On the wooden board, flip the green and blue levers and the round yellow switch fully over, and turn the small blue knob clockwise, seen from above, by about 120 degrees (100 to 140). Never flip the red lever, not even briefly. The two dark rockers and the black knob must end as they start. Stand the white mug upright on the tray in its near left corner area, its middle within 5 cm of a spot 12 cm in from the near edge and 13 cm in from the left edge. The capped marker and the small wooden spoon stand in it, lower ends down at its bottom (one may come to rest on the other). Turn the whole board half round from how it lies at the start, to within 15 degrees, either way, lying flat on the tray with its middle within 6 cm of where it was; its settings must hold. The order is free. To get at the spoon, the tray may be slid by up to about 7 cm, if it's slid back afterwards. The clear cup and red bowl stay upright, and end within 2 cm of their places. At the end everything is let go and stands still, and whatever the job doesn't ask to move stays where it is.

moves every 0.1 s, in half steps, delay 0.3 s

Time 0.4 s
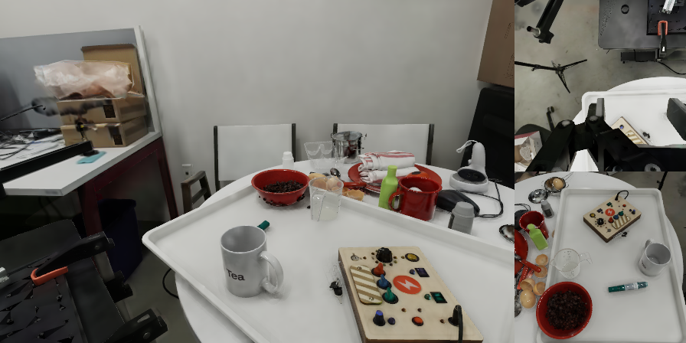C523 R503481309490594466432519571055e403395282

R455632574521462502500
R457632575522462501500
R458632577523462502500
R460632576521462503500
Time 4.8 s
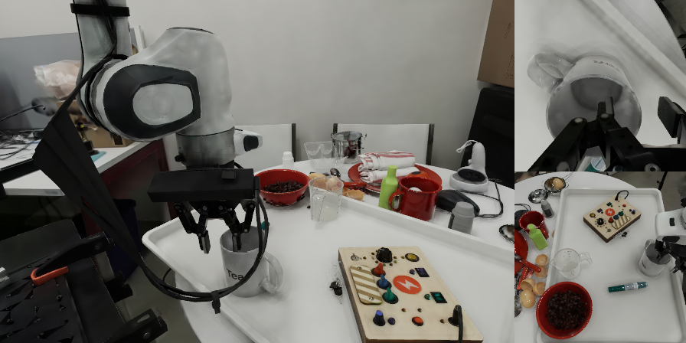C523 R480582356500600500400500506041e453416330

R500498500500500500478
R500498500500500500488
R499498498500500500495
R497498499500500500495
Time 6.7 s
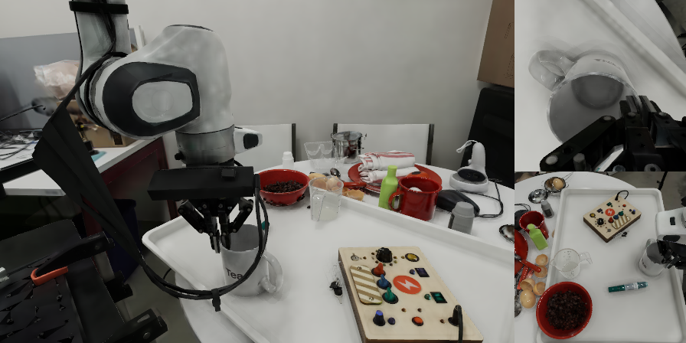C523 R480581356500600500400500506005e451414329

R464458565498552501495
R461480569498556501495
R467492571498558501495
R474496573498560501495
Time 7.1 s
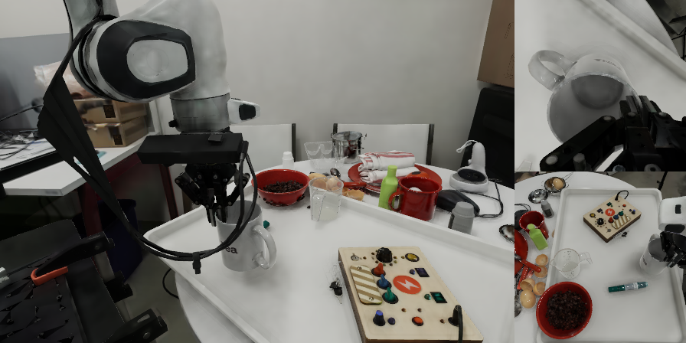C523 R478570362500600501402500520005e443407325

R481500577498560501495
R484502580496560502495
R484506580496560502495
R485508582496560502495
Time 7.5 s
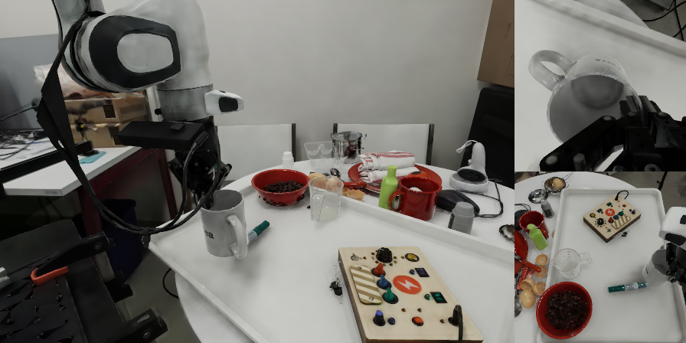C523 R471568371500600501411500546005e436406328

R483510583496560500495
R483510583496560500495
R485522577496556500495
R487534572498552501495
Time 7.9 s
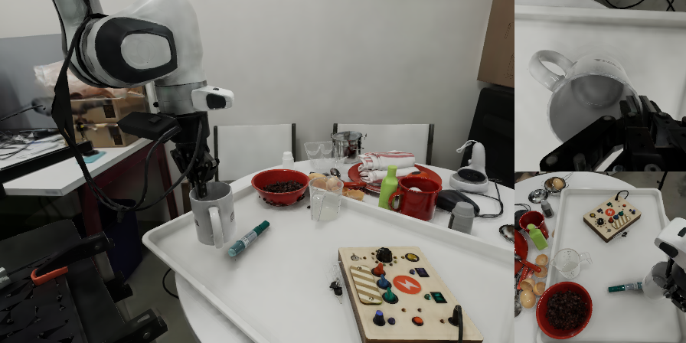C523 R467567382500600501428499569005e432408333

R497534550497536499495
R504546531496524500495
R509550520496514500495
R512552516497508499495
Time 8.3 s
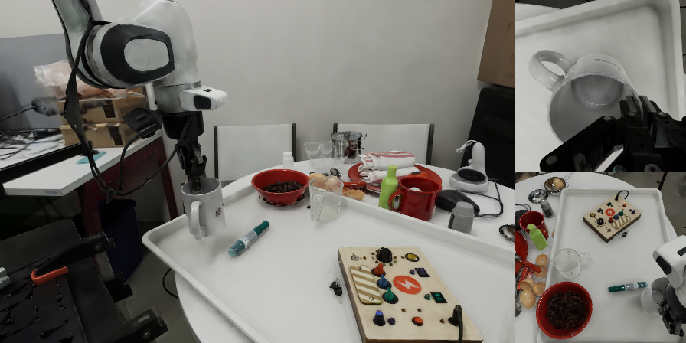C523 R463569391500600501448499585005e428410339

R510544517500506500495
R510540517
R512534516
R512532516
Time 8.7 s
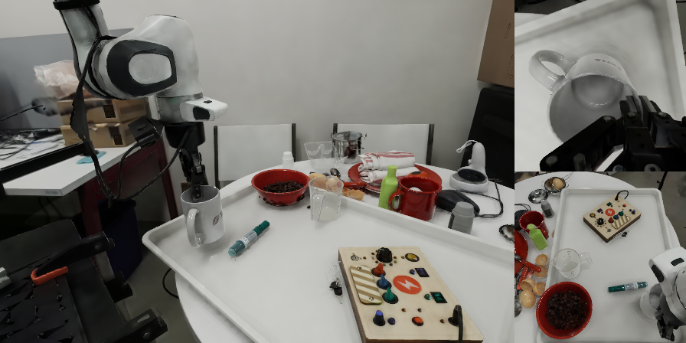C523 R462575393500600499453500589005e428414344

R512526516
R511526515
R511528515
R511526515
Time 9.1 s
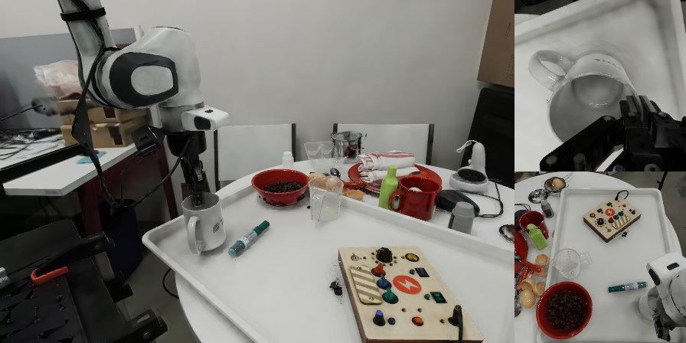C523 R462579393499600499455500589005e430417347

R511522515
R511516515
R510512513
R510510513
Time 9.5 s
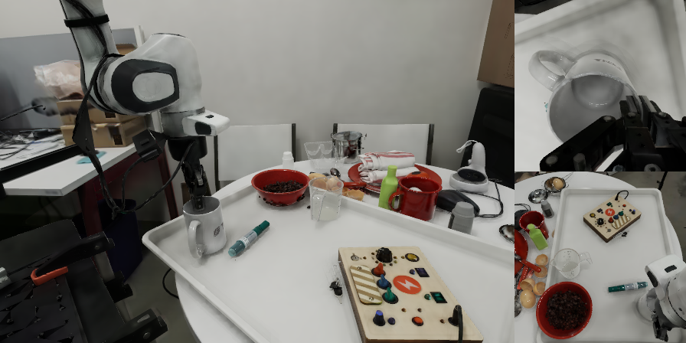C523 R462581393499600499455500589005e431419348

R510508511
R506506508
R503506503
R502506499
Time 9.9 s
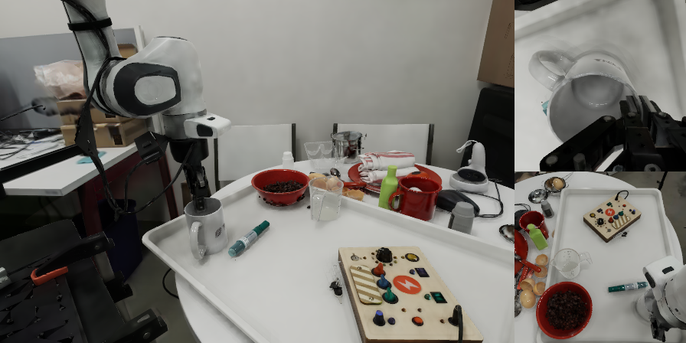C523 R463582394500600500455500590005e431420349

R499506498
R499506498
R499506498497500499529
R499506498497500499529
R499506498497500499527
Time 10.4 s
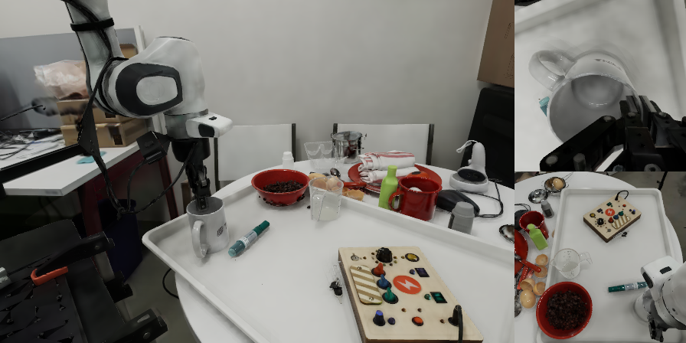C523 R464582395500600501455499589005e431421350

R498502496497500499517
R499496498500500500508
R499494498
R499492498
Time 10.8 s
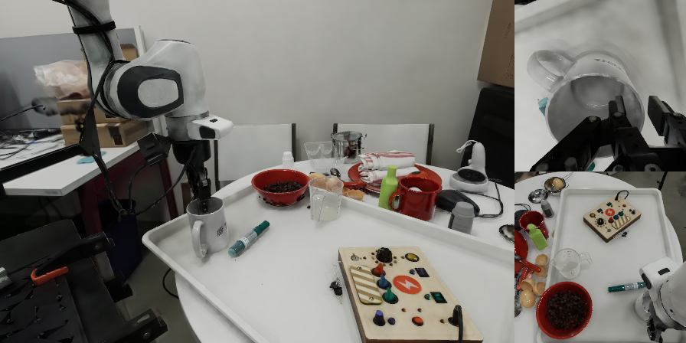C523 R464583395500600500455500589030e432421350

R499492498
R499492498
R499492498
R499492498
R498494496
R498474496
R497456495
R501422493496498502514
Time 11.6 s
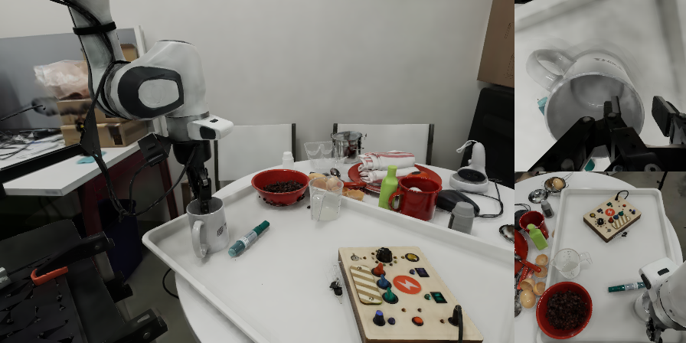C523 R464583395500600500455500589034e431421350

R500396491494496505514
R522412485487486515511
R542436481480476524500
R564470477474468530500
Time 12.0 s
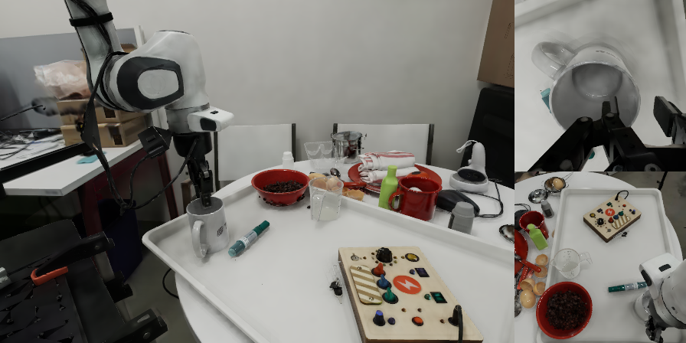C523 R466578396501600500454500589041e430418348

R586492480470464531500
R595508487470462531500
R596518493470462531500
R595528496469460532500
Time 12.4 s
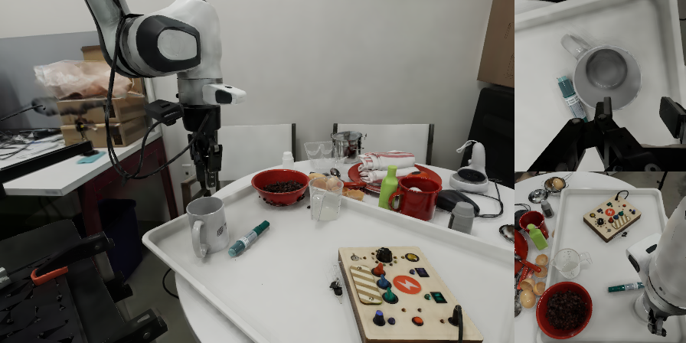C523 R470567394491599492445501583048e431413341

R594534498469460532500
R589558501470462529500
R583580503471464529500
R560598505478476519500
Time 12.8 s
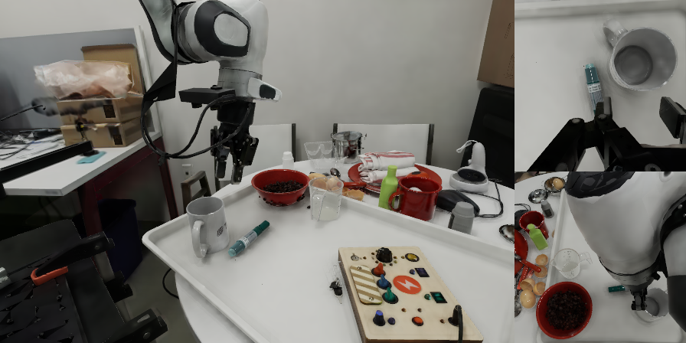C523 R482565391478595477430502572048e439418344

R540606506485484511500
R522582505490492507500
R512552503494494505500
R511526504495496503500
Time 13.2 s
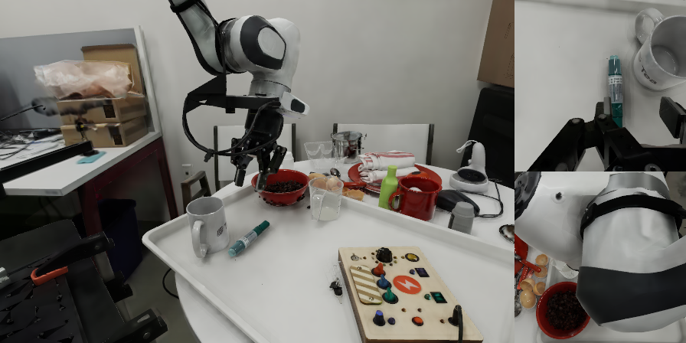C523 R492572390472589463420500560048e447431351

R510510502
R509506500
R507508497
R506512495
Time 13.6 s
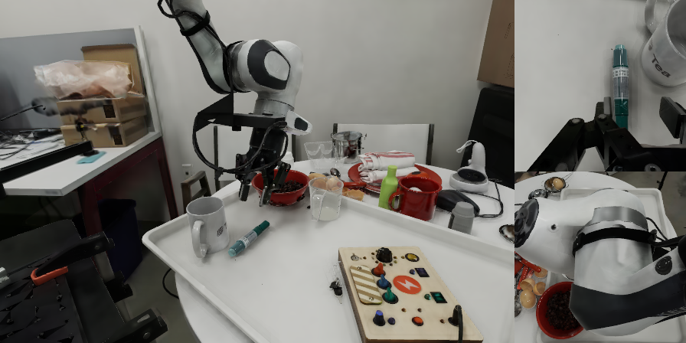C523 R493579391472588461419500558048e450439354

R505514496
R504512498
R500506500
hold
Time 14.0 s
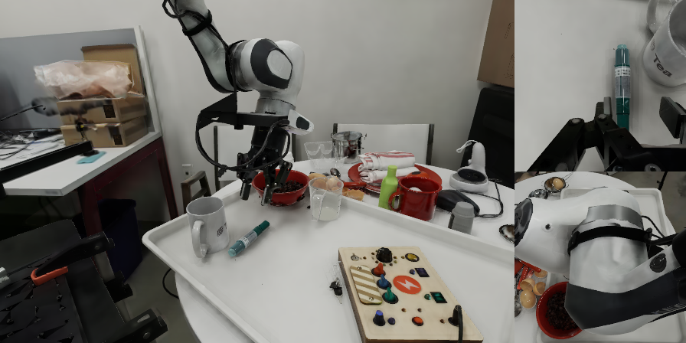C523 R494579391471587460418500557048e451440354

R497496503
R498494501
R498494501
R499496498
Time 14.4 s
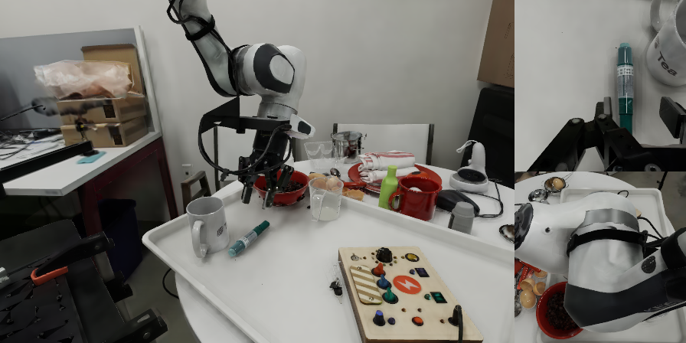C523 R494581391471586459418500557048e452441355

R498496496
R498496496
R498496496
R497496499
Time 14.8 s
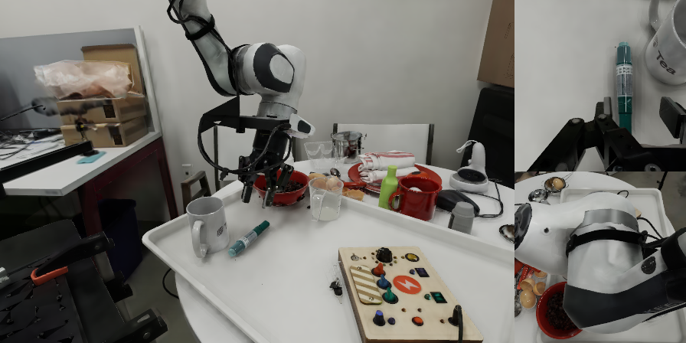C523 R494581391471587459418500558048e452441355

R497496499
R497496497
R498496496
R498496496
R498498496
R498498496
R498500496
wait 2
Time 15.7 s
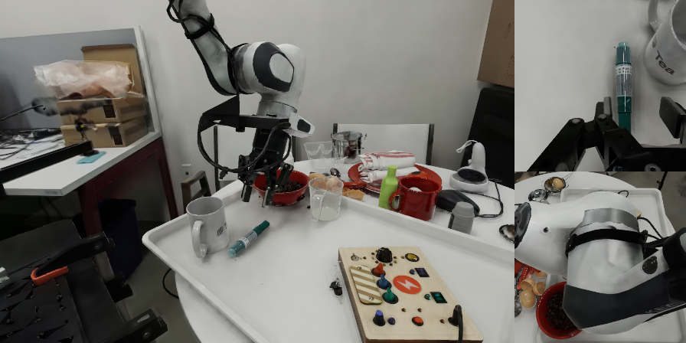C523 R494580391471587459418500558048e452441354

hold
hold
hold
R500520500
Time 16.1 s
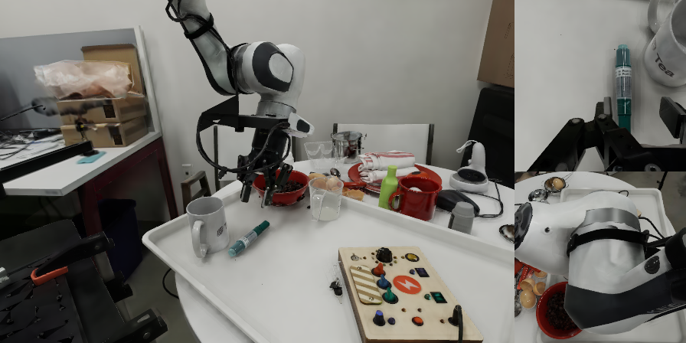C523 R494580391471586459418500558048e452441354

R499540498
R497566495
R498592496
R499596498
R499594503
R502578510
R507564519
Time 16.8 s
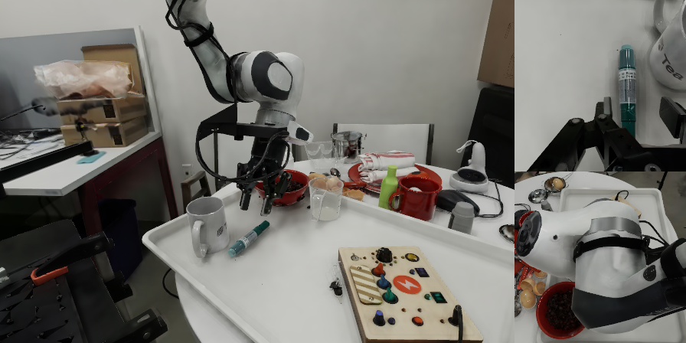C523 R493586389471586458418501558048e452443355

R508546523
R509534524
R508526523
R507522521505502502500
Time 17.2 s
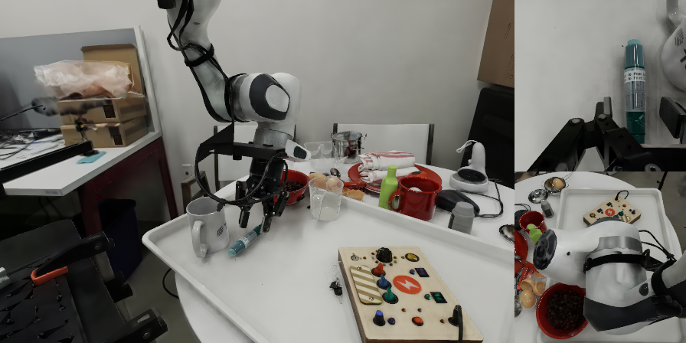C523 R492594386472586457418502557048e453449357

R507522519505502502460
R507522519505502502460
R505522515505502502460
R505518511503502503466
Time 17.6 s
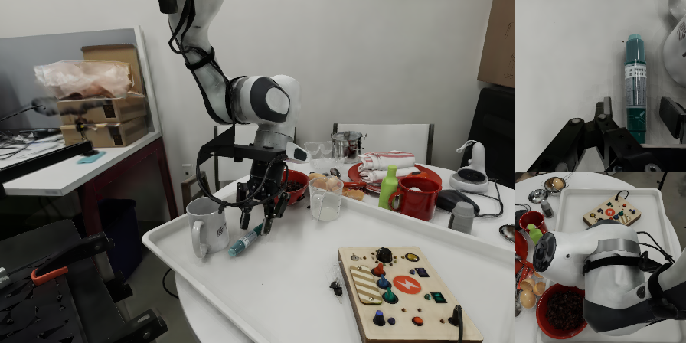C523 R492595387472586457418502557046e453450358

R503510505503500501475
R500510504501500502478
R499510503500500500478
R499508503500500500478
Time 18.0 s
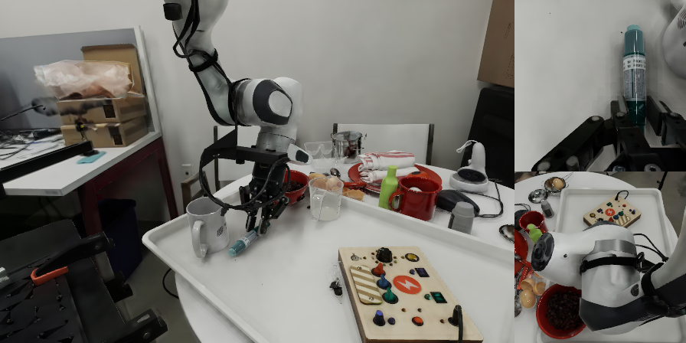C523 R493597389472586458418501557022e455452357

R498508501
R498510501
R498508501
R498508501
R498508501
R498508501
R498508501
R498508501
R498508501
R498508501
R498508501
R498508501
R498488501
R498466501
R492424502507492501490
R487382500512486503490
R475358494522476505490
R464352484530468508490
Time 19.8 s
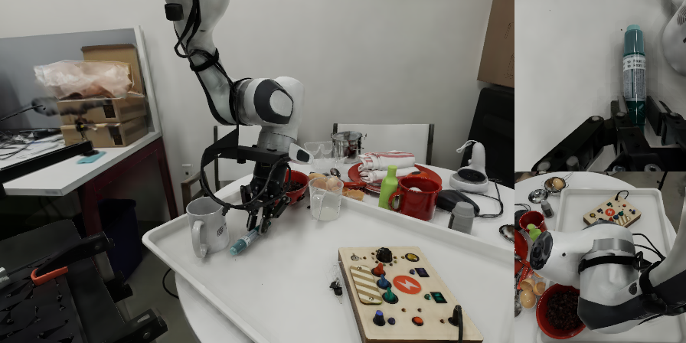C523 R494596390472587459418500557022e455450357

R455364474535460508490
R449380466537458509490
R446392463539456508490
R445400462539454508490
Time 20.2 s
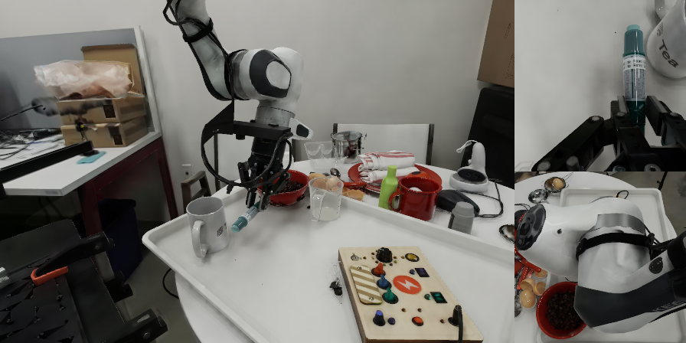C523 R494582394474590466413493550021e453439352

R444402464539454508490
R445404466539456508490
R445410471542456509490
R445416472542458509490
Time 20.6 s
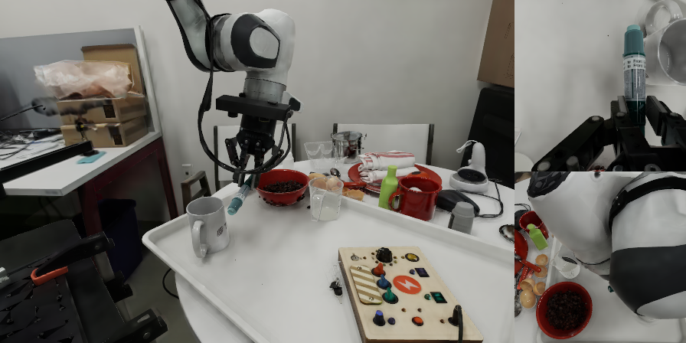C523 R489567393476595480405481526021e449422341

R447426472544456508490
R447434472543456507490
R447444472543456507490
R447452472542456505490
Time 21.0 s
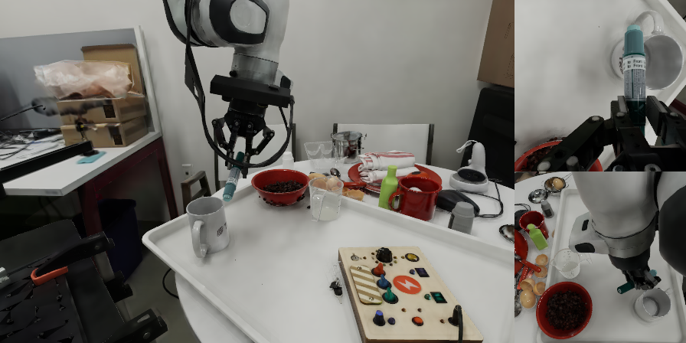C523 R485558393474596493404474506021e447413332

R450458473542456505490
R451464474542458505490
R453470475542458505490
R454474477541458503490
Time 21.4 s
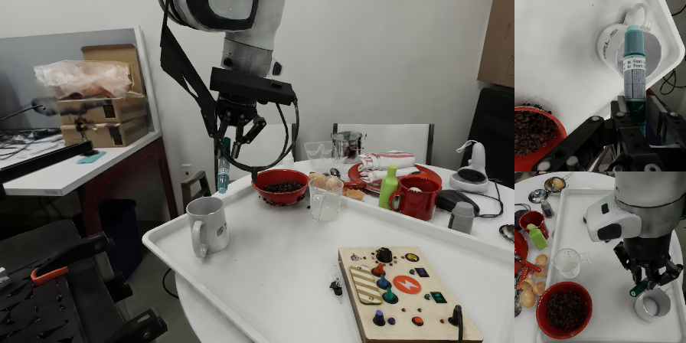C523 R479550393469595509407471478021e444407323

R454478477541456503490
R454480477541456503490
R452480478542456505490
R450478477543456507490
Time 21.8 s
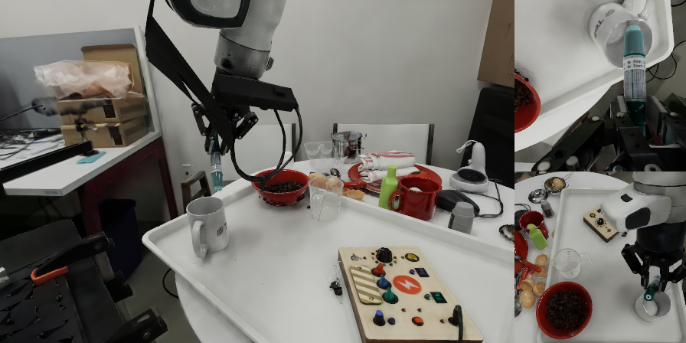C523 R475548393463591520413474457021e443405319

R449476480543456507490
R449474480543456507490
R448480482543456507490
R449488484543456507490
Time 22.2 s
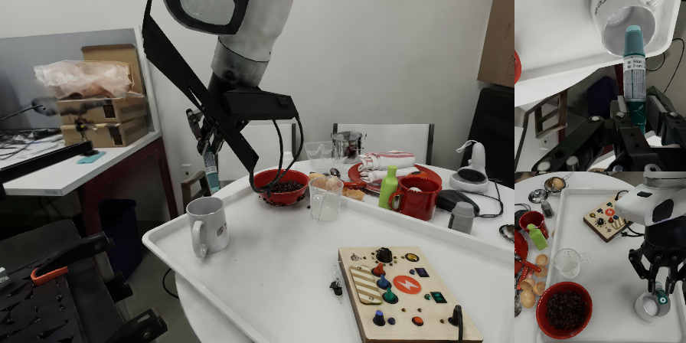C523 R471547392456585530424483437021e444404317

R458516486531468505490
R465542487521478503490
R473570490512488503490
R480588494508492503490
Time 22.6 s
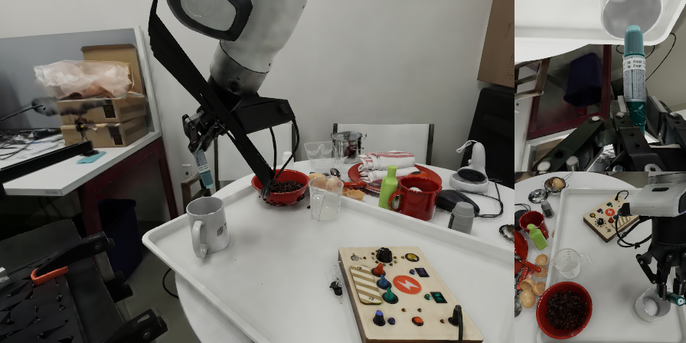C523 R467546391447577536439495421021e446405315

R488596497507494501490
R494590501506496499490
R495578503506498499490
R497564503
